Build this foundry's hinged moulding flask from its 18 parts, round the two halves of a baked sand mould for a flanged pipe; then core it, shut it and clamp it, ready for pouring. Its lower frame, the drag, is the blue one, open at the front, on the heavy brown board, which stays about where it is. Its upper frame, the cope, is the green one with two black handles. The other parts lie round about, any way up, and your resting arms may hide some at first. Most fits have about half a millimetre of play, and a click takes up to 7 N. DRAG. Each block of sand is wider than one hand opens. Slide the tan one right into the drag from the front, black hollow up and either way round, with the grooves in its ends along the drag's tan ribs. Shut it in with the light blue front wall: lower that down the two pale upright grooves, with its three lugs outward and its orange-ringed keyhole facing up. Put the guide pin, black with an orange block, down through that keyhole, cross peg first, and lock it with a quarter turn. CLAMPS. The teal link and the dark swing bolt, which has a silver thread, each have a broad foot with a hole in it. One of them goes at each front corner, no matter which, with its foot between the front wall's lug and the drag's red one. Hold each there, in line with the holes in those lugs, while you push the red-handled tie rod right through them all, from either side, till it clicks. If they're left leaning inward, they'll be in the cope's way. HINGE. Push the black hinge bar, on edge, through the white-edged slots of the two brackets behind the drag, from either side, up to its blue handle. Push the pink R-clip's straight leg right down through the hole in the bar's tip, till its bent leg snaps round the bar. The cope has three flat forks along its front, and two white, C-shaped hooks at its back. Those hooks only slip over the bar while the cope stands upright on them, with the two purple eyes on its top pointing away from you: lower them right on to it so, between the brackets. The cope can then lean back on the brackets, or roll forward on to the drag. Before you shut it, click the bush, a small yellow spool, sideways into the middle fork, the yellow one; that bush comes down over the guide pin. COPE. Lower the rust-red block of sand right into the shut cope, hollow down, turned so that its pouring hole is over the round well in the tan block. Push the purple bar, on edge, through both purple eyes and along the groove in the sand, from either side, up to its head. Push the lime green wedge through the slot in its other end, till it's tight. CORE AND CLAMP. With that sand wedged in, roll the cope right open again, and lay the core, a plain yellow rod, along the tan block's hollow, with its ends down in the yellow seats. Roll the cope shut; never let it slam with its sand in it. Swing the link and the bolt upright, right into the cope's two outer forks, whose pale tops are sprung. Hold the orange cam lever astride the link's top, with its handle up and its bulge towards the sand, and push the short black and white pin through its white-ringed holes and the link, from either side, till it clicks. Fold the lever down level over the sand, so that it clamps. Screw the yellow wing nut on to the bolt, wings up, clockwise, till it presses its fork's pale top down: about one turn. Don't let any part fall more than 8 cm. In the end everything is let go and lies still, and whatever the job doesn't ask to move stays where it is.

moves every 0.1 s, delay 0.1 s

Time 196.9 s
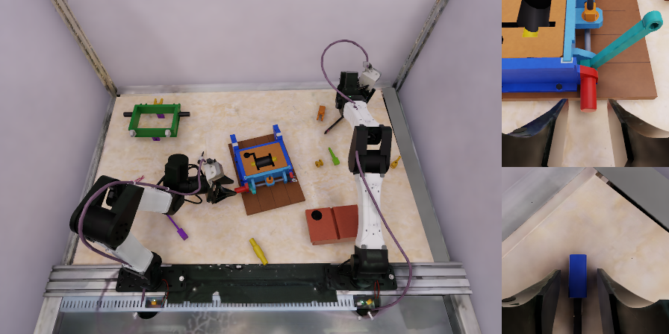C560 R599736457565548559567499426036 L476726356593526527527502404039

R500497500
R500497500
R500497500
R500497500
R500497500
R500498500
R500498500
R500498500
R500498500
R500498500
R500498500
R500498500501500500464
R500498500501500500464
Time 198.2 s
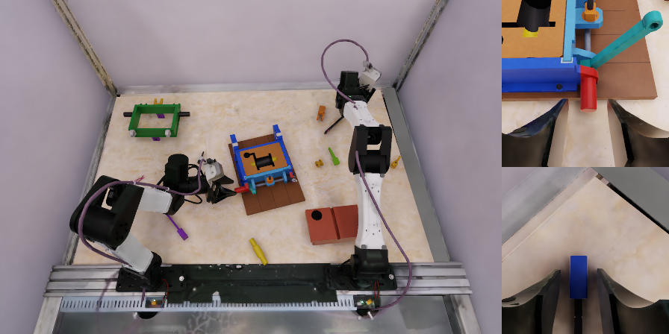C560 R599735457565548559567500426030 L476726356593526527527502404039

R500498500501500500476
R500499499501500500485
R500499499501500500485
R500499499500500500485
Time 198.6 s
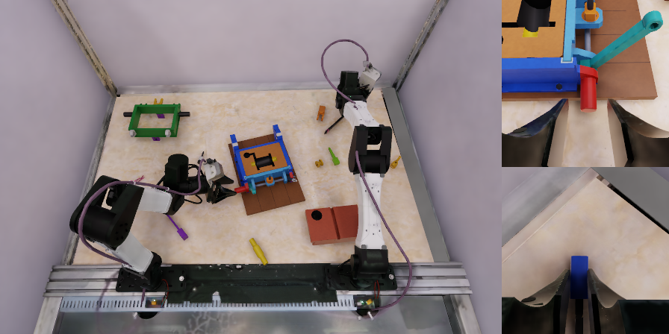C560 R599735458565547560568500426016 L476726356593526527527502404039

R500492499
R500486498
R500475498
R500464498
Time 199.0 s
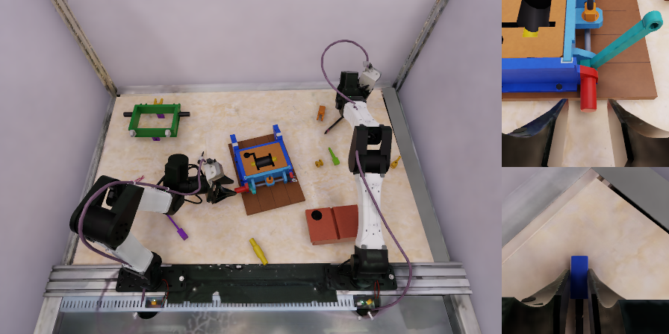C560 R599735458565547560568501426016 L476726356593526527527502404039

R500465499
R500465501
R500470502
R500476501
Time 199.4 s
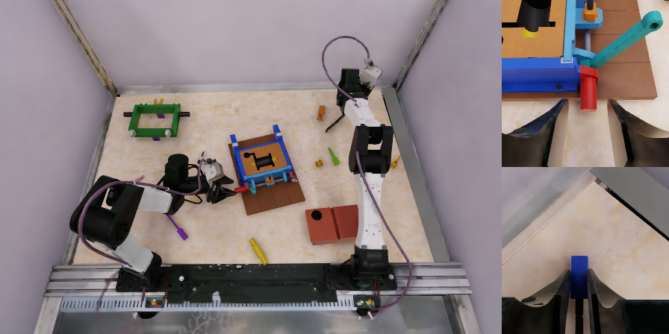C560 R598732457565549559568499426016 L476726356593526527527502404039

R500478502
R500479502
R500479502
R500483502
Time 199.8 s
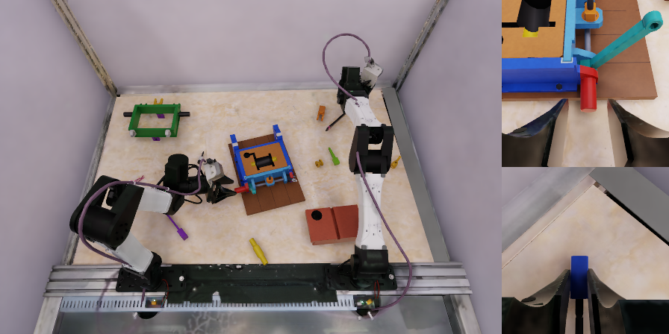C560 R598730457565549559568499426016 L476726356593526527527502404039

R500490501
R500498500
R500504499
R500507499
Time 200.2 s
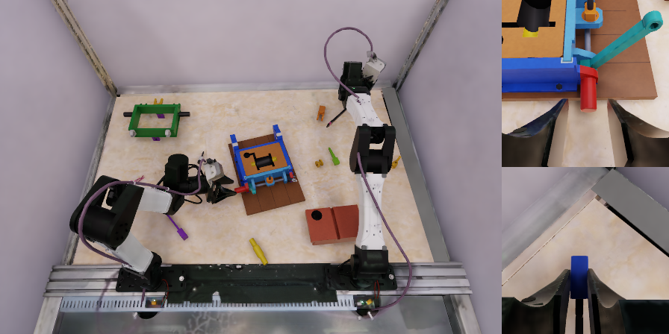C560 R599725458565547560568501426016 L476726356593526527527502404039

R500507499
R500507499
R500506499
R500506499
R499506499
R500506499
R500506499
R493493495499498500490 L490498503498496501500
R487479491499495500490 L479495505497491503500
R482466488500493500490 L471493507496487505500
R478448488503491500490 L467491507495485506500
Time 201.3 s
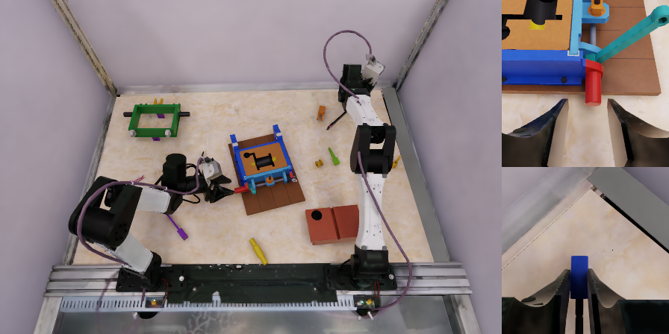C560 R598727454564550558569497427016 L472725358591528532534500406039

R473437490505489500490 L466494505494485507500
R469439490505488500490 L465501503491485508500
R465449490503487500490 L465502503491485508500
R463460487501486501490 L465500503492485508500
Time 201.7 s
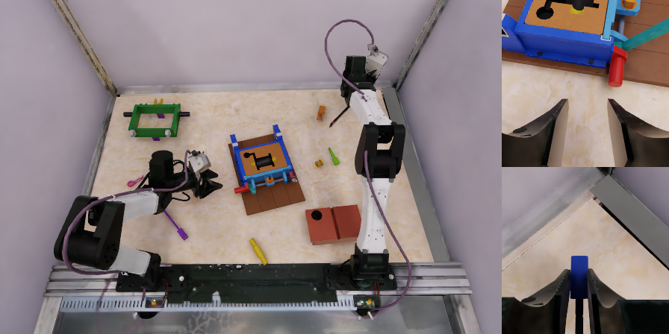C560 R594710450560548564573499432016 L463722360584533543546499411039

R464468485500486501490 L466497505493486508500
R462472481499485501490 L465496505493486509500
R460472479499484500490 L465496506493486509500
R459472479500483500490 L466497504493486509500
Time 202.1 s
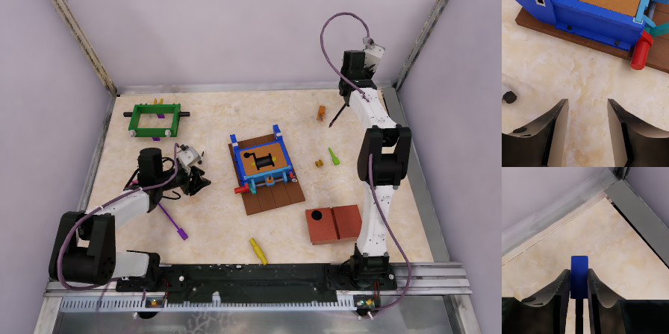C560 R585700445552548571581500441016 L453720363575540553559497419039

R457474478500482500490 L465497503493485508500
R456478477500481500490 L465497503493485508500
R456481478501481500490 L465496504493485508500
R454485478501481501490 L465494505494486508500
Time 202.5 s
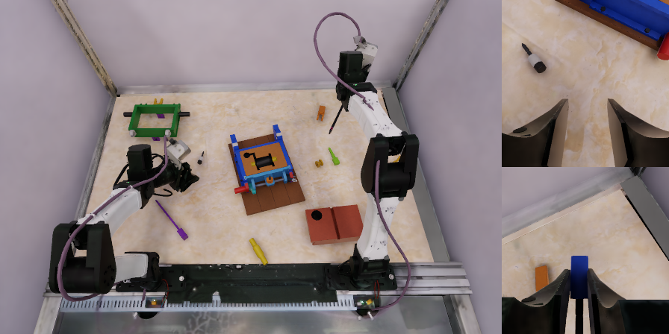C560 R575693436542549577588498453016 L443718365563548561571496429039

R452486479502481501490 L465494504494486508500
R452487480503481501490 L465494503494486508500
R452489479503480501490 L465494503494485508500
R452490479503480501490 L464493504494485509500
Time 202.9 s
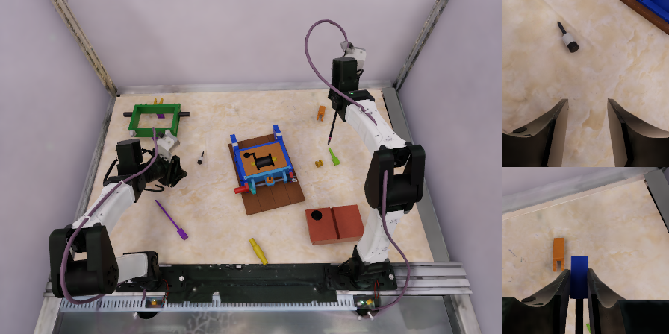C560 R563690428529550582595498468016 L433716368551555566581497441039

R453491479503480501490 L465493504494485508500
R452493479503480501490 L464492504494485508500
R451494478503480501490 L464494503493485508500
R452496478503480502490 L465496503492485507500
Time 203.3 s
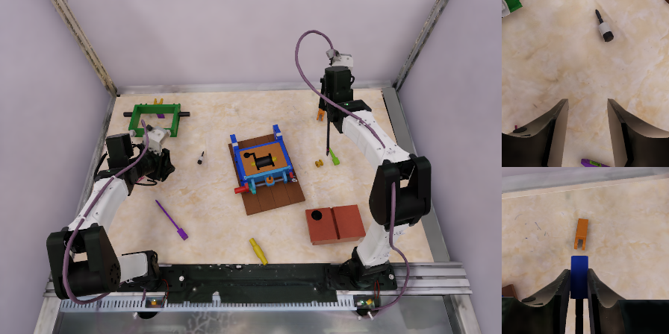C560 R551689419514550585599497485016 L423712371537561570588501453039

R451496477503480502490 L475500500493489505500
R451496477503480502490 L485503497494493503500
R452496477503481502490 L494505495496496502500
R451497477503480502490 L498503496497497501500
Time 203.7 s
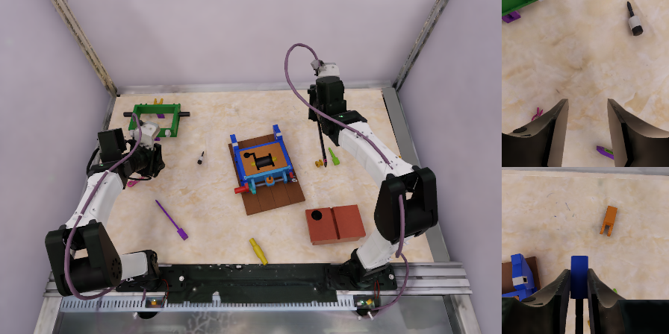C560 R539689410499551586600498502016 L417711372527565571592503462039

R452498476503480502490 L498502497498498501500
R453498476503481502490 L499501498
R452498476502481502490 L500501498
R451498475502480502490
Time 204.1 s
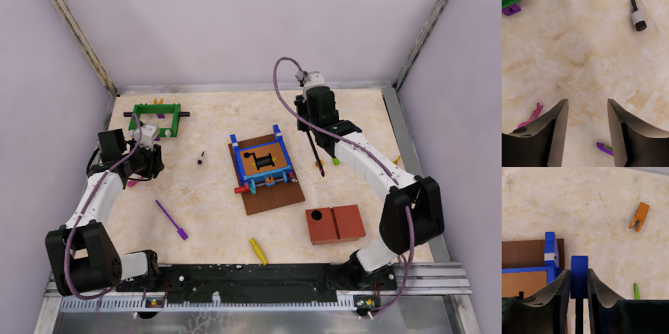C560 R527689401485551585598498519016 L416712371525567570593504463039

R452499475502480502490
R452501473502480501490 L501498501
R452500473502480502490 L501498501
R452499473502481502490 L501498501
